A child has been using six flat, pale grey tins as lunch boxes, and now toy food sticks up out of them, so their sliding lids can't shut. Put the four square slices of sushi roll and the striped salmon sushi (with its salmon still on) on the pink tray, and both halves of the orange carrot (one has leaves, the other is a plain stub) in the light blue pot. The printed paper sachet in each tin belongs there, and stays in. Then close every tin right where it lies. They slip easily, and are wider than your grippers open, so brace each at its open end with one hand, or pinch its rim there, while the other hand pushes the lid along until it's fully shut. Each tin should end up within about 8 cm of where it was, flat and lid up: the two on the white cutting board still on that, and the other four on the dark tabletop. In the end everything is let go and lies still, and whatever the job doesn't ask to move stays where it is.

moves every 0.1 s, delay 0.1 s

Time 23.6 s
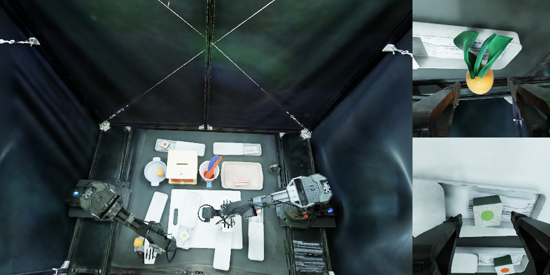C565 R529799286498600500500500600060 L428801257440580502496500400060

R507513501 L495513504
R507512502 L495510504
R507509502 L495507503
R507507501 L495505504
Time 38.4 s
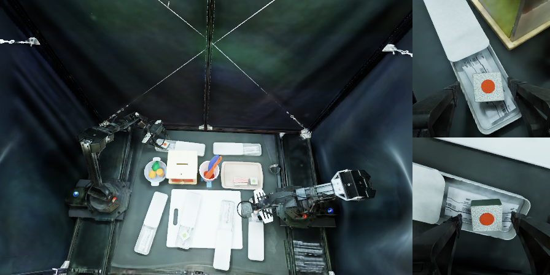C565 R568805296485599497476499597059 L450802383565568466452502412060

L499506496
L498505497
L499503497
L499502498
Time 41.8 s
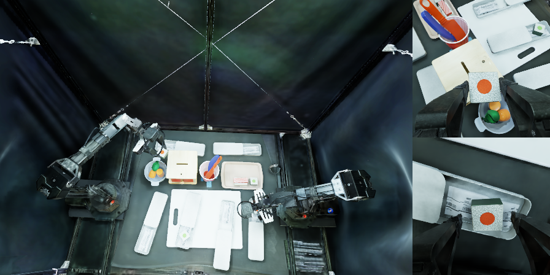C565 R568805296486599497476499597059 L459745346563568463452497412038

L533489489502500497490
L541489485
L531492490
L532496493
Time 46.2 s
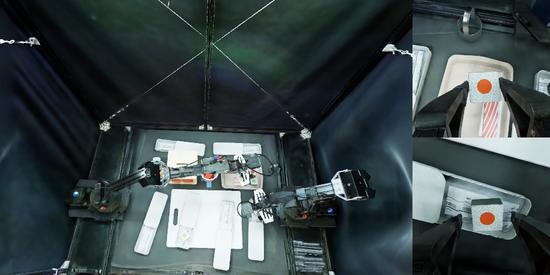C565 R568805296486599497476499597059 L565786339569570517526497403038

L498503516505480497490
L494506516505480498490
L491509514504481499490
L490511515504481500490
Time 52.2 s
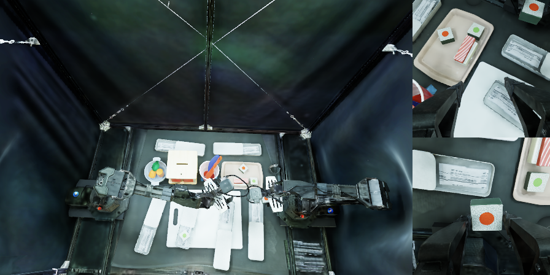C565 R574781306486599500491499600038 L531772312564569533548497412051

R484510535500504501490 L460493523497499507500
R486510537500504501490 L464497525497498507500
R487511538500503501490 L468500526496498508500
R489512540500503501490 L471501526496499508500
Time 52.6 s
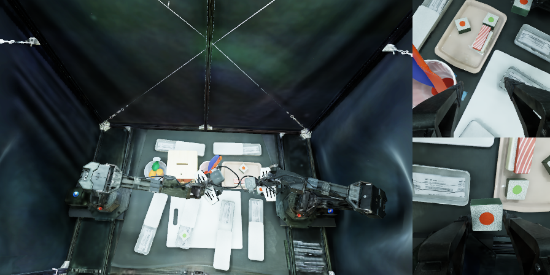C565 R571786320487599500494499600038 L518767319559575530548498412051

R492513541500504501490 L475505528496499508500
R494513540500504501490 L479508528497499508500
R495513541500504501490 L482510529497498508500
R496514540500503501490 L485513529496498508500
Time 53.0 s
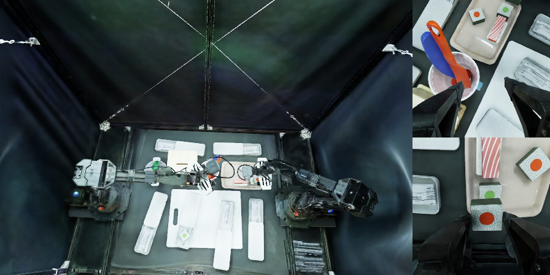C565 R570791332487599500497500600038 L512766327554580528547499412051

R497515538500503501490 L489515527496499507500
R498513533 L492514524497498506500
R498514525 L495513518497498505500
R498515519501502501490 L498513513498499505500
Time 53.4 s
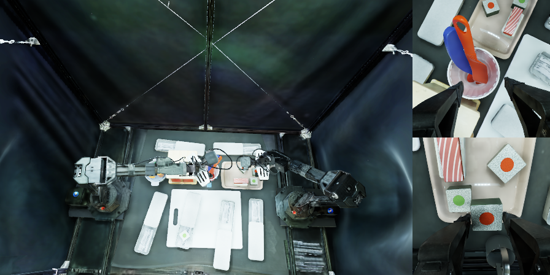C565 R571797344487599500500500600038 L509768336548584526547500412051

R497514515 L499513510498499504500
R497511512 L499512510498499503500
R498509508 L499512508499499503500
R498508505 L499510506
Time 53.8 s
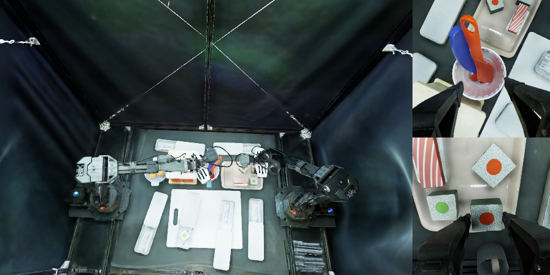C565 R570802348487599501502500600038 L508769338546585525547500412051

R498508503 L500510505
R499508501 L500509504
R500508500 L500510504
R501509499 L500510504
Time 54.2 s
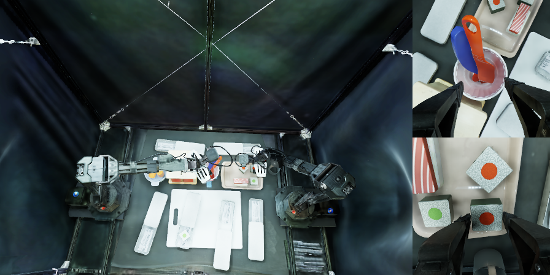C565 R570804349486599501502499600038 L508769338546586525547500412051

R501507499 L499507504
R501504499 L499504502
R501502499 L500503501
R502501498
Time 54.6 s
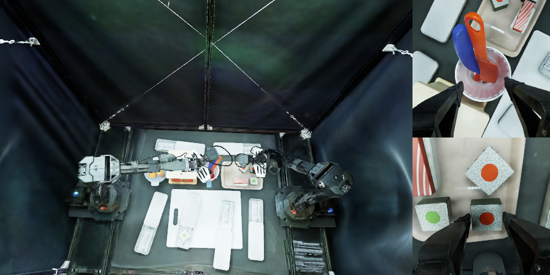C565 R569806349486599502502499600038 L508771339544586525548501412051

R501501499
R502501498
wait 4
R500500501500500500516
R500500500500500500516
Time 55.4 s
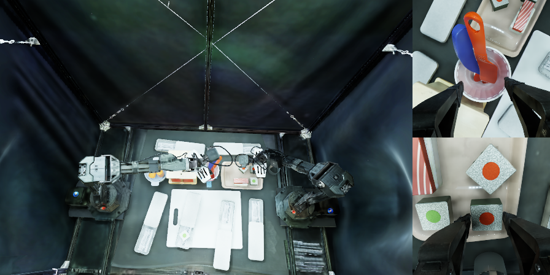C565 R570806349486599501502499600041 L508771339544586525548501412051

R500500500500500500511
hold
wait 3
R499492500
R500485500
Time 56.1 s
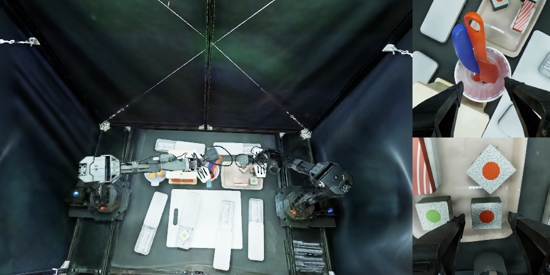C565 R570806349486599501502500600052 L508771339544586525548501412051

R496475499 L498499499
R490469499502499502500 L498497499
R481473490501497504500 L493497497
R471477481501494506500 L489495496
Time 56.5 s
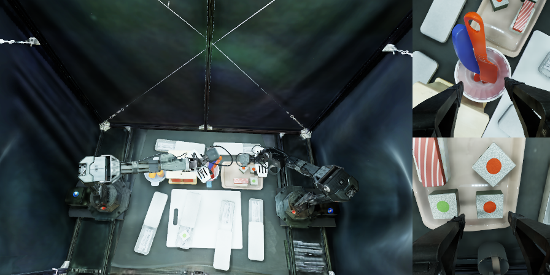C565 R570799347486599499502501600052 L508771339544586525548501412051

R470483480501494506500 L487493496
R469486478501494506500 L486494495
R467489476501494507500 L484497494
R464490473501493507500 L484498493
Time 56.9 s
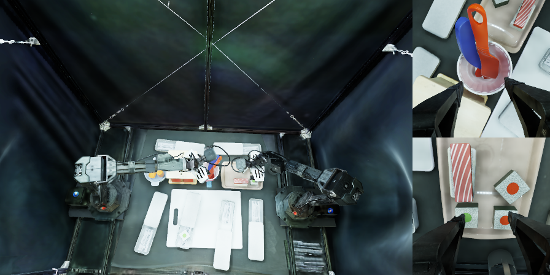C565 R561795339482598498495501600052 L505770339544586525548501412051

R473491483501495506500 L489499494
R473493483501495506500 L489498494
R470494480501495506500 L487499494
R463494473501494508500 L485499492
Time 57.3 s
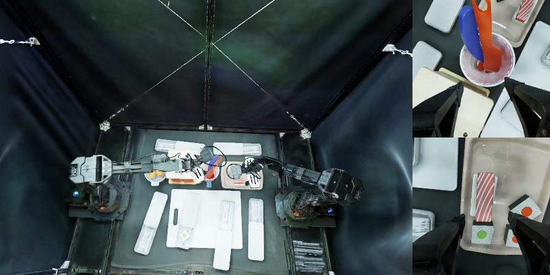C565 R553794332476597497488501599052 L501770338544586525548501412051

R473496481500495506500 L490499493
R473496482500495505500 L489500493
R470495479499495505500 L487500492
R463495471499493507500 L485500492
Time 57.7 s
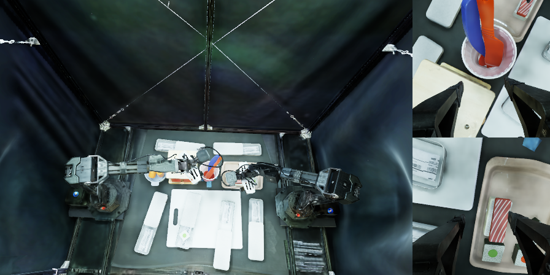C565 R543794323471596494481500598052 L497770337544586525548501412051

R472495479500495506500 L490500493
R473494480500496505500 L489500493
R469494478499496506500 L487501492
R464493471499493507500 L485501492
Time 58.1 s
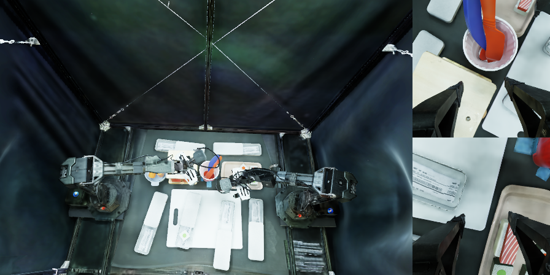C565 R535793315467594491475500597052 L493770336544586525548501412051

R473494479499495505500 L490501493
R473494479499495505500 L489501493
R469493476499495506500 L487503492
R464493470498494507500 L485503491
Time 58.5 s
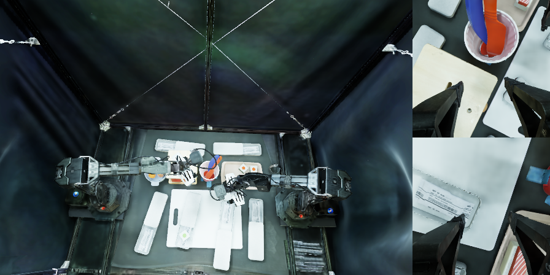C565 R528793309463592488469500595052 L490770335544586525548501412051

R473493478499496505500 L489502493
R473493478499496505500 L489502493
R469492476498495506500 L487503493
R465492469498493507500 L485504492
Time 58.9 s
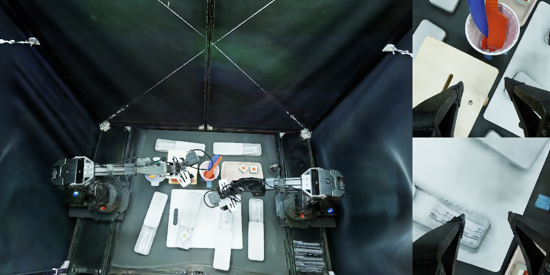C565 R518792300460590484464501593052 L486770334544586525548501412051

R473492478499495506500 L489503494
R473492477499495506500 L489503493
R469491475498494506500 L487503492
R464490469497493507500 L485503492
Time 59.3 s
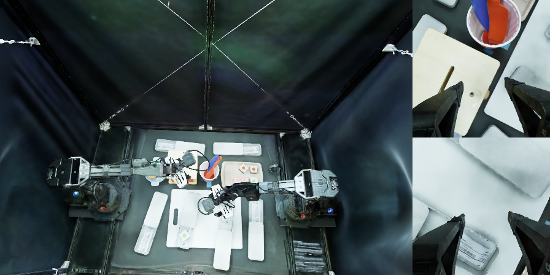C565 R511792294457588480459500591052 L483770333545586525548501412051

R473491476498495506500 L489504493
R474491476498495506500 L489504494
R469489474498494507500 L487504493
R465489468497493507500 L485504492
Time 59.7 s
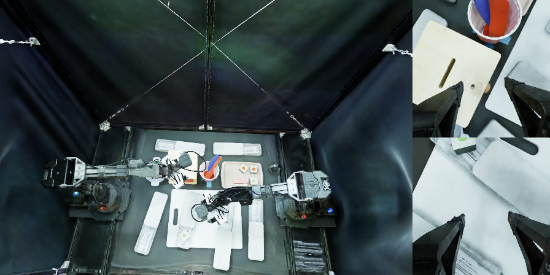C565 R501791285454585474452501588052 L479769332545586525548501412051

R474490476498495506500 L488504494
R474489475498495506500 L488505494
R470488473498494506500 L487505493
R468488470497494507500 L486505492
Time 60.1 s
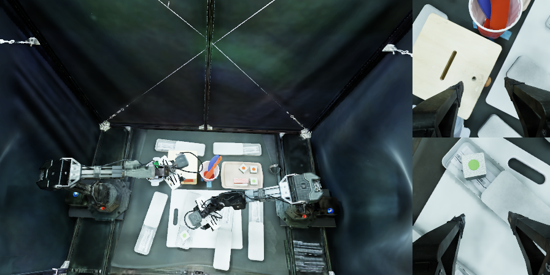C565 R492790278452582470447500585052 L476769331545586525548500412051

R475489475497495506500 L488506493
R479493479498496505500 L490506494
R480495482498497505500 L490506495
R482495483498497505500 L491506496
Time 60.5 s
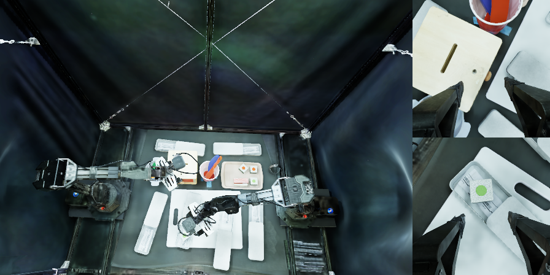C565 R486791271451580465443501582052 L473769330545585525548500412051

R484494485498497504500 L493505496
R486493487498497504500 L493507496
R487492488499498504500 L493506496
R489492488499498504500 L494506496
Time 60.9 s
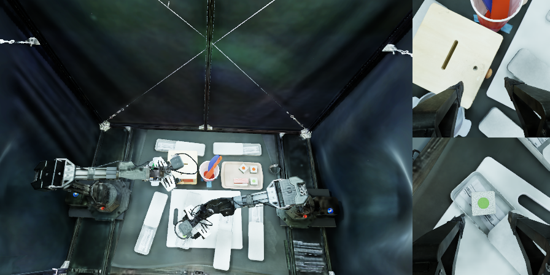C565 R483792269451579463441501581052 L472769330545585525548500412051

R489491487499498504500 L494506495
R489491488499498504500 L494506496
R490492490499498503500 L495506496
R491490491499499504500 L496506497
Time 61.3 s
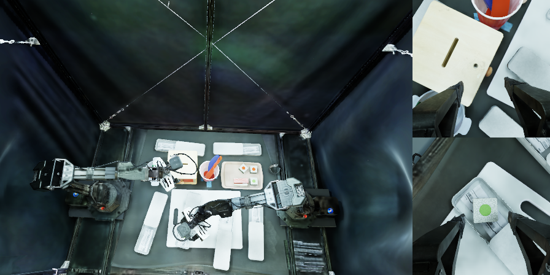C565 R481793267451578462440501580052 L471769329545585525548500412051

R494489493499499503500 L496506496
R494487494499499504500 L496506497
R494488494499499503500 L496506497
R495489495 L497505498
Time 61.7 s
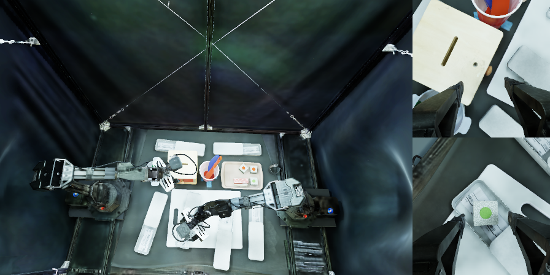C565 R480793266451578461439501579052 L471770329545586525548500412051

R496491496 L498503499
R498493496 L499502499
R498494498
R499495500
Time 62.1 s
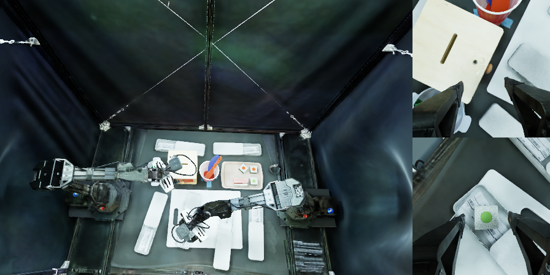C565 R479792265450577461439500579052 L470771329544586525548501412051

R500497500
R500496500
R500497499
R500497500
hold
R499497500
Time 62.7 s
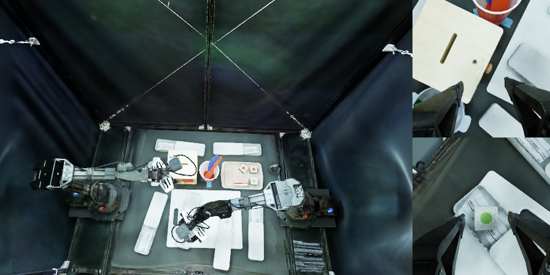C565 R479791265449577460438500579052 L470771328544586525548501412051

hold
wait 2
R499509500501500500508
R499516501501500501508
R500521500500500500505
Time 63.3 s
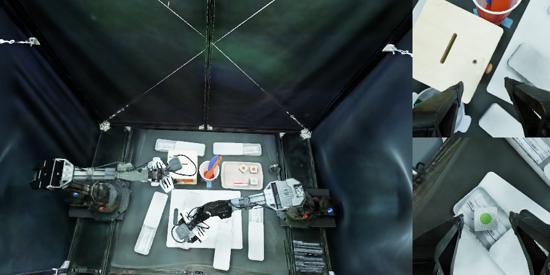C565 R479791265448576461439499579057 L470771328544586525548501412051

R502528501
R505525500500500497500
R505524502501500497500
R505524502501500497500
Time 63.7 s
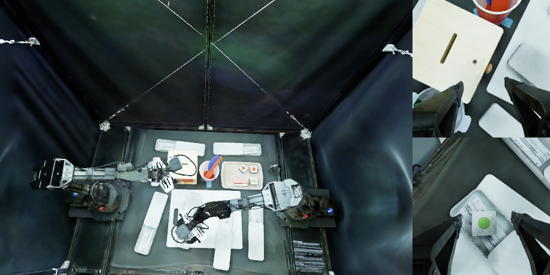C565 R477793264447575460439498579060 L470771328544586525548501412051

R505525502501500497500
R507525501501500496500
R507524501501500496500
R506524501501500497500
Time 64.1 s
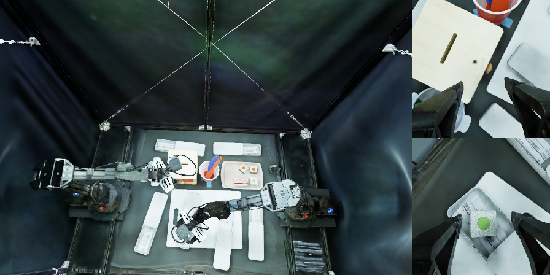C565 R477796265447575461439498579060 L470771328544586525548501412051

R507521501500500497500
R506518501500500497500
R507517501501499496500
R506517501501499496500
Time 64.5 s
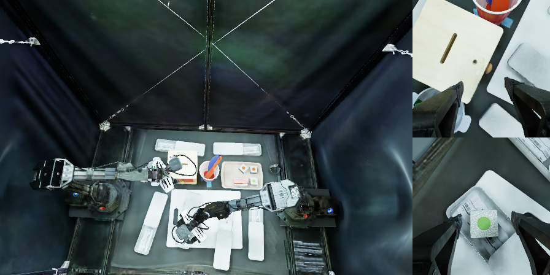C565 R477798265447575461439498579060 L470771328544586525548501412051

R506515501501499497500
R505513501
R504511501
R504508501
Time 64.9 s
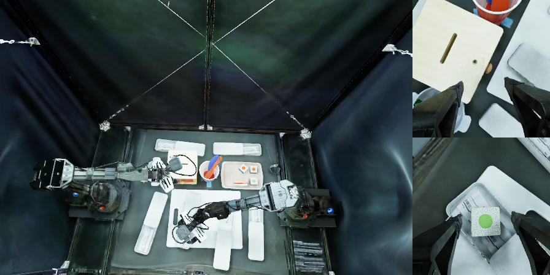C565 R478801265448576461438499579060 L470771328544586525548501412051

R502505501
R500502501
hold
hold
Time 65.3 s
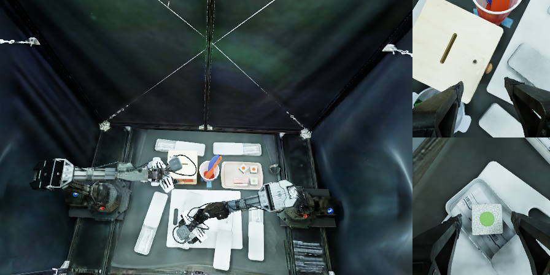C565 R479802265449577461438499579060 L470771328544586525548501412051

hold
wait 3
R500499501500501500466
R500499501500501500466
R500500500500500500479
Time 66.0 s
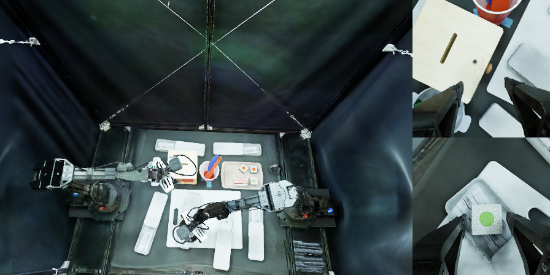C565 R479802265449577461438499579043 L470771328544586525548501412051

R501500499500500500490
R501500500500500500490
R500499500499500500490
R500491500
R500484500
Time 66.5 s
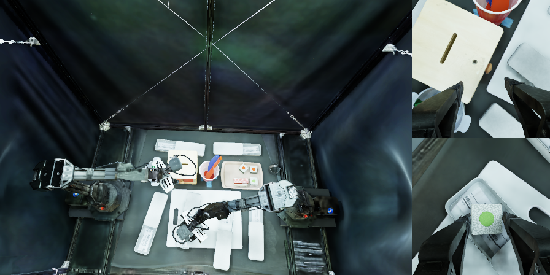C565 R479802265449577461439499579038 L470771328544586525548501412051

R501474502
R501465504
R510464512500501503490
R519469521500502502490
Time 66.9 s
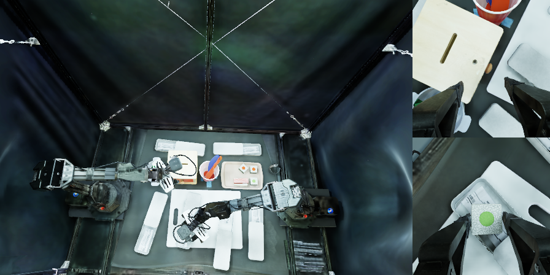C565 R481797265451577460438501579038 L470771328544586525548501412051

R517478520
R519482522500502502490
R525487524
R529487526500502502490
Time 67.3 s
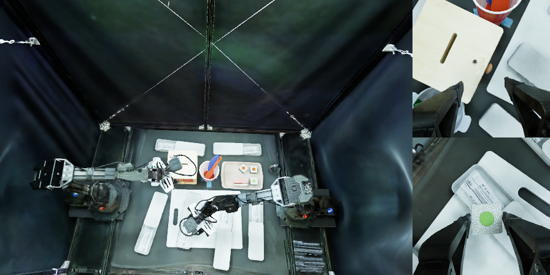C565 R488791272450577462440500580038 L470771328544586525548501412051

R529488529500503501490
R529488529499503501490
R529489529499503501490
R530491528
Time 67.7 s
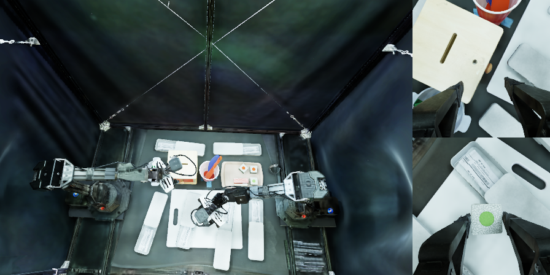C565 R499788281448577463441500581038 L470771328544586525548501412051

R531493528500502501490
R530493528500502501490
R530493529500502500490
R529494529499502500490
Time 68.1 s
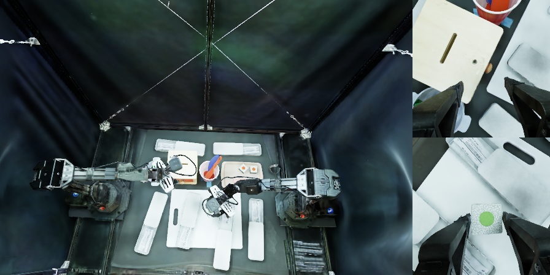C565 R510786291446577465444499583038 L470771328544586525548501412051

R529494529499502500490
R529495530
R528496530499502500490
R528496531
